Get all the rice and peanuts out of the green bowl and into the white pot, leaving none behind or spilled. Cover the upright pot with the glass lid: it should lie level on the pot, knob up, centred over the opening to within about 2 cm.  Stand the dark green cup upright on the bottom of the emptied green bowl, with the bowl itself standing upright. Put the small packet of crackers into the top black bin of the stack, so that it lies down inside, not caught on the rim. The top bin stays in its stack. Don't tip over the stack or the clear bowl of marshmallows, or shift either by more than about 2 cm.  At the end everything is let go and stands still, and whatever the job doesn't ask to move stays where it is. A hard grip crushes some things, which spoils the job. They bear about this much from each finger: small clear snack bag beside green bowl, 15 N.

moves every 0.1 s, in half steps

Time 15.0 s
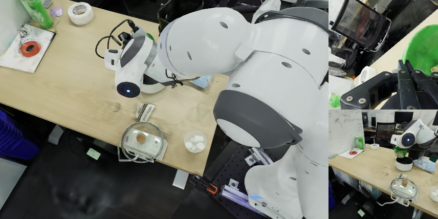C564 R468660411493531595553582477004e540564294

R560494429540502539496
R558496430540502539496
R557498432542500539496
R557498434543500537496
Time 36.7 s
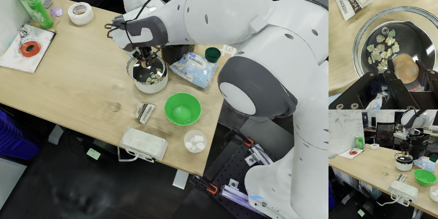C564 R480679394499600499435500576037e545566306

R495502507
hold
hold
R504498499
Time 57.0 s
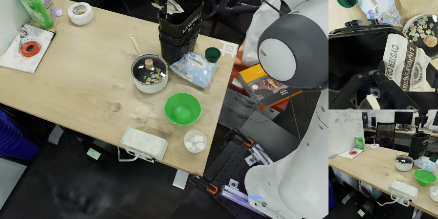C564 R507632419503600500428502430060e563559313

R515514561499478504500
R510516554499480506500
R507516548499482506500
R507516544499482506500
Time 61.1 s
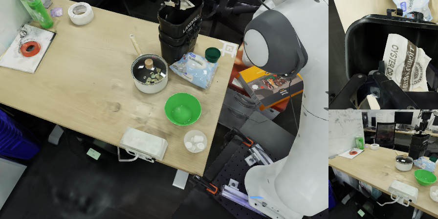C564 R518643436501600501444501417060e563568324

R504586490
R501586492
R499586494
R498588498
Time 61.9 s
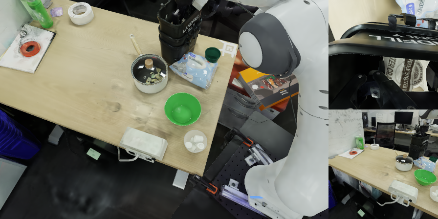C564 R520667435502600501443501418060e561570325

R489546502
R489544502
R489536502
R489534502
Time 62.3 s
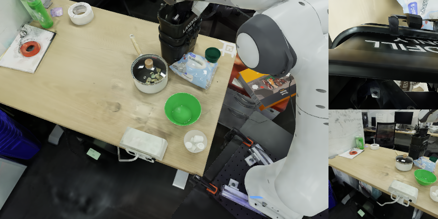C564 R520673435502600501443501418060e561571326

R489530502
R489528502
R491528503
R491528505
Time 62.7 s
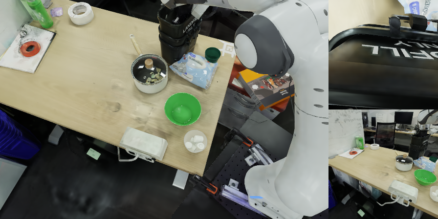C564 R520676435502600501443502418060e560572327

R491528505
R489526504
R489520504
R489514502
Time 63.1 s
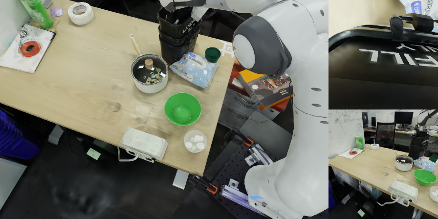C564 R520679435502600501443502418060e560573328

R489510502
R489508502
R489506502
R489506502
R491506503
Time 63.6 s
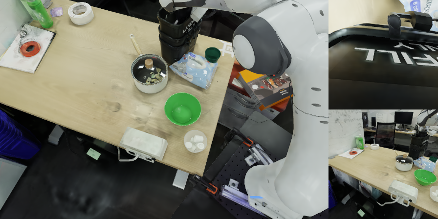C564 R520679434501600501443501418060e560573328

R495506505
R499504506
R499500506
R499498506
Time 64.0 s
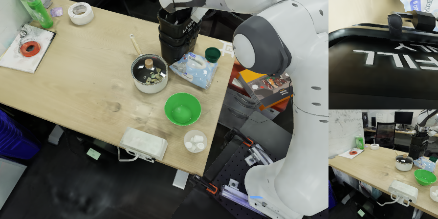C564 R520680434501600500443500418060e560574328

R497496506
R497498504
hold
hold
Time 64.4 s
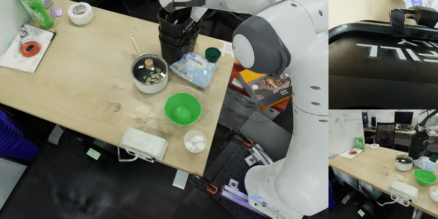C564 R519680435500600501443501418060e560574329

hold
hold
hold
hold
R501498496498500500512
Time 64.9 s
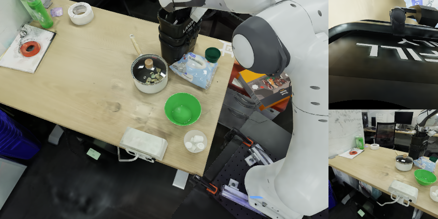C564 R519680435500600501443501418061e560574329

R501498496498500500512
R501462496498500500510
R499424496
R497382495
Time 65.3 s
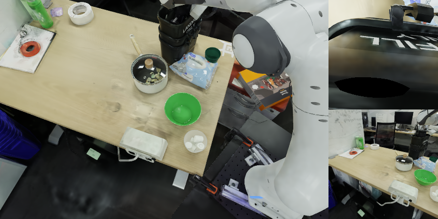C564 R518676436500600500444500417072e560574328

R497350491
R502332490
R506326489
R528344488
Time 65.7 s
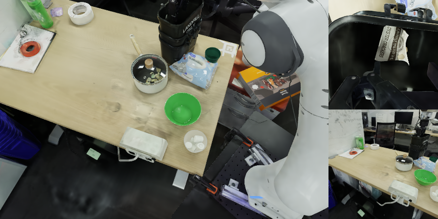C564 R516652435498600499445498417072e563569325

R547364487501504494500
R573408487499504494500
R591440486499502494500
R604464484
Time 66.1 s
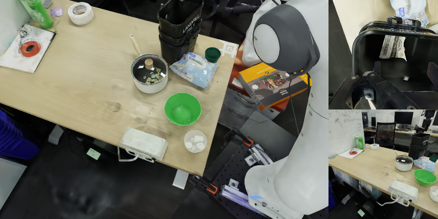C564 R524637435497600499444498417072e567565322

R611476479499498494500
R610490471499496496500
R609500465497496495500
R601522461
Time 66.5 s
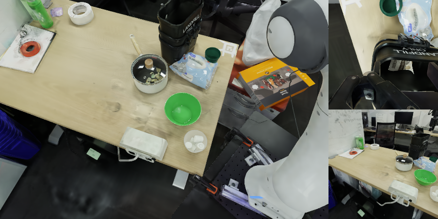C564 R538635435498600497445496417072e572561321

R593542464498496498500
R580564468
R567578472500496500500
R555586474
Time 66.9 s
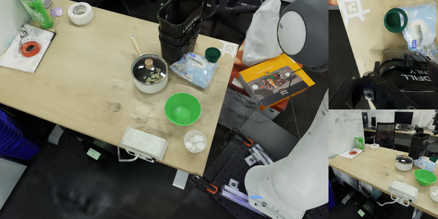C564 R550644432498600494446494416072e575559319

R544590477502496500500
R536590479
R529592480502496502500
R525596484
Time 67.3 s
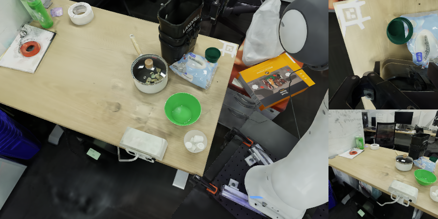C564 R554655430499600493447493415072e576559320

R524600490
R521602493502498502500
R519602493
R513572494
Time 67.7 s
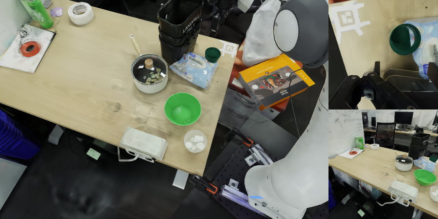C564 R558671429498600492448492415072e575562323

R513564496504498503500
R511556496
R509554495
R509544493
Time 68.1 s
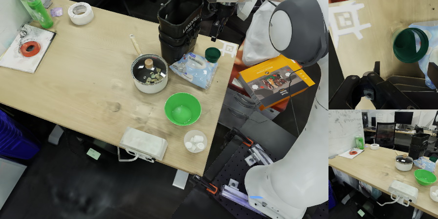C564 R559679429497600491449491414072e575565326

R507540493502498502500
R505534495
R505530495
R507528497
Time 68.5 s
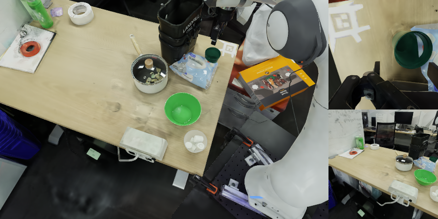C564 R560684429497599490450490414072e575566327

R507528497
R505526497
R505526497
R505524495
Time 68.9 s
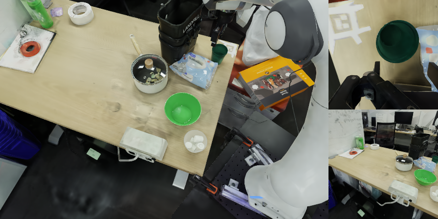C564 R561687429497599490450490414072e575567328

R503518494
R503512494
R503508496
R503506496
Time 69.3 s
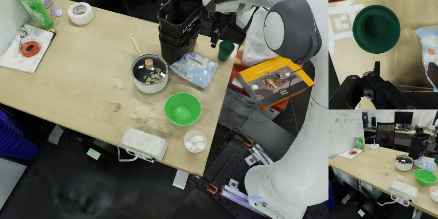C564 R561689429497600491450491414072e575568329

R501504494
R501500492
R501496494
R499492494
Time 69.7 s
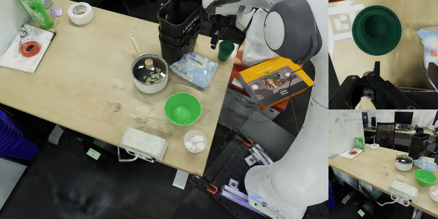C564 R561690429497600492450491414072e575568329

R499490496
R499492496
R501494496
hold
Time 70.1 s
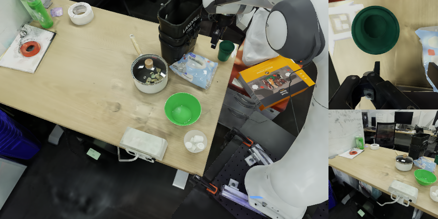C564 R561689428496600492450492414072e575567328

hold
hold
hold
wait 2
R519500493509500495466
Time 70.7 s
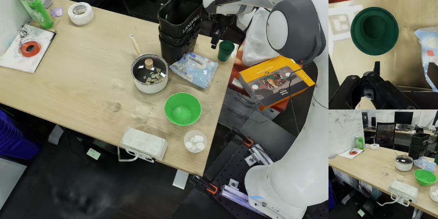C564 R561689428496600493450492414071e575566327

R539500482516500490466
R557508471522500487468
R567512460523498483479
R550508463519498485489
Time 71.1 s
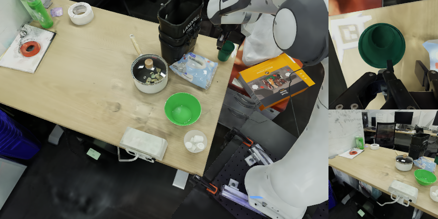C564 R568691426500600503450502414038e576563325

R533516471512498488500
R517520480507500491500
R514526490505500493500
R513522496503500492500
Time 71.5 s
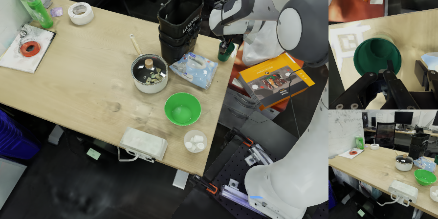C564 R571694423502600506450506414038e577561323

R510522502503500492500
R507520507503500494500
R506524511503500494500
R506526511501500494500
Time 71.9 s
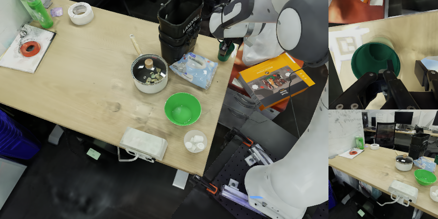C564 R571696422502600507450507414038e576562323

R504530513
R504530513
R504526515
R502518514
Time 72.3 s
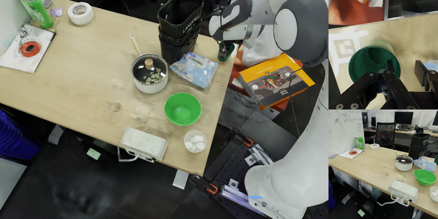C564 R572699422503600506450507414038e576563324

R501514516
R499510516
R499508516
R499510516
R499508516
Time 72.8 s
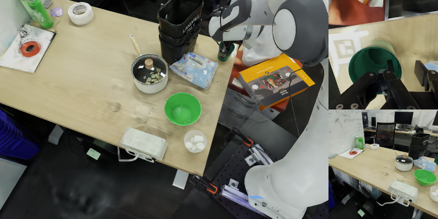C564 R572700422503600507450507414038e576563325

R500508514
R500504510
R501502506
R504498503
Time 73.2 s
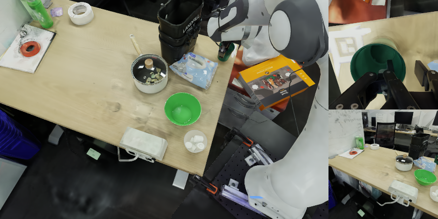C564 R572701424504600507451508413038e575565326

R504498499
R504496499
R503498496
R501498496
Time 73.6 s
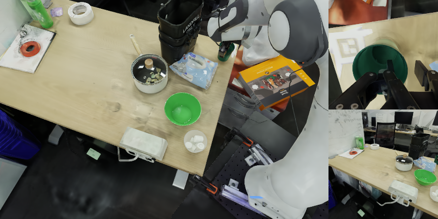C564 R572701424505600507450509414038e575565326

R499498496
R499498496
R499498496
R501498496
R501498496
R501498496
R501498496
R501498496
R501498496
R501498496
R501498496500500500462
R501498496500500500462
R501498496500500500465
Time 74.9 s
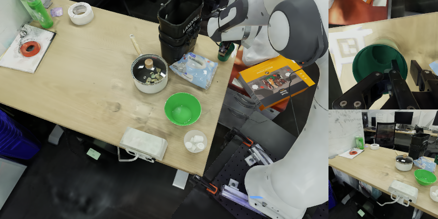C564 R572701424505600507450509414020e575565326

R501498496500500500475
R501498496500500500486
R501498496500500500495
R497466491
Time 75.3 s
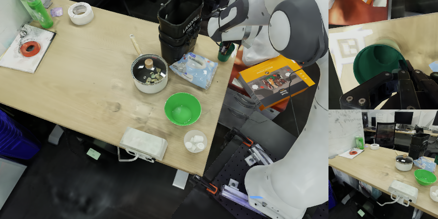C564 R572700424505600507450509414004e575564325

R493428491
R478392470
R465366450
R449362425
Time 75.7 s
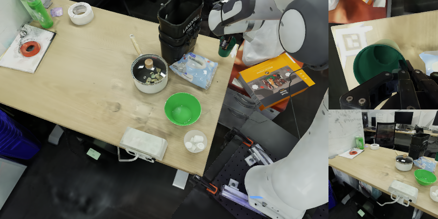C564 R569687422506600508450509414004e576558318

R440370405
R441398401
R446422404
R468454432
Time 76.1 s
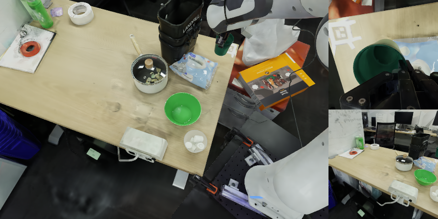C564 R560672409505600508450509414004e580549303

R469470438
R467478438
R456482430
R446482422
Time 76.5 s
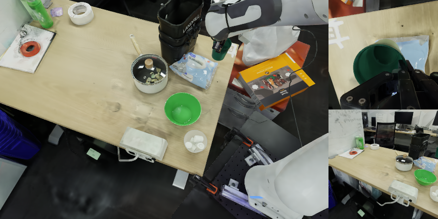C564 R555670400505600507450509414004e583546296

R440486418
R442488418
R444494418
R446498422
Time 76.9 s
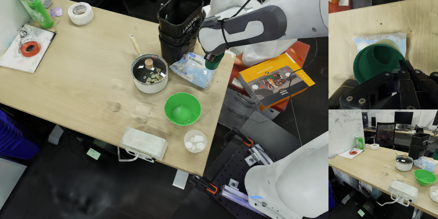C564 R546670387506600506450508414004e585544289

R445504424
R445506428
R444510430
R442512432506500503496
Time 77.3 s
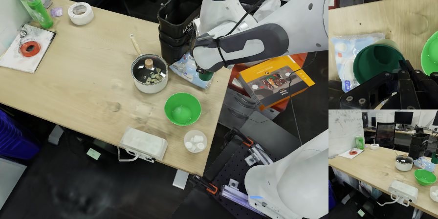C564 R539672374506600505450508414004e586543285

R442512432506500503496
R440512434505500505496
R440512434505500505496
R439512436505500505496
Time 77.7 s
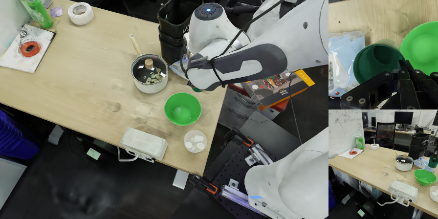C564 R531676362506600505450508414004e586543281

R440512434
R439512436
R456504459
R459504463
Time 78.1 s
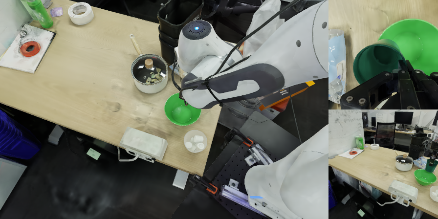C564 R524679352506600506451508413004e585543279

R462502470
R460502469
R465500476
R467500481
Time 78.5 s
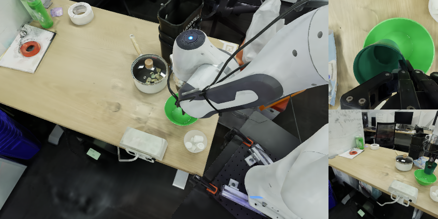C564 R520680346507600506450509414004e585543279

R470498485
R472498487
R473498490
R473498490
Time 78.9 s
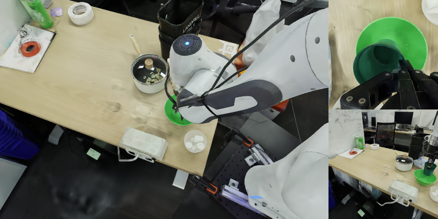C564 R518681343507600506450509414004e584543278

R473498492
R473498492
R475498494
R478498499
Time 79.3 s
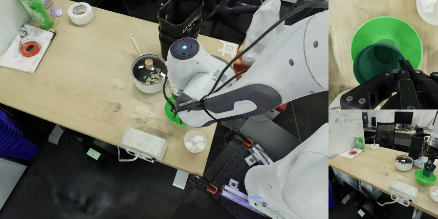C564 R517681341507600507450509414004e584543278

R481496503
R483496505
R483496505
R485496504
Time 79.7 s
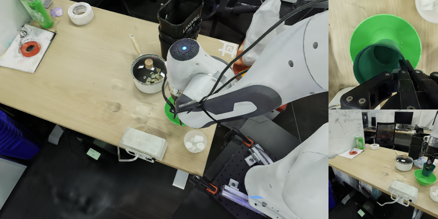C564 R515681341505600507450509414004e584543278

R489498504
R493498503
R495500503
R497500504
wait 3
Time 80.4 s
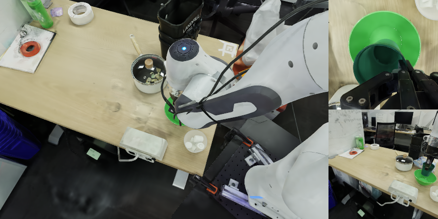C564 R514681341504600508450509414004e584543278

hold
hold
hold
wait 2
R502528500
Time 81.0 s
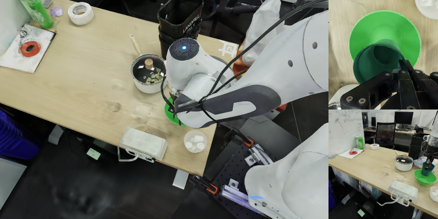C564 R514681342504600508450509414004e583543278

R502552500
R502550502
R502558502
R504556503
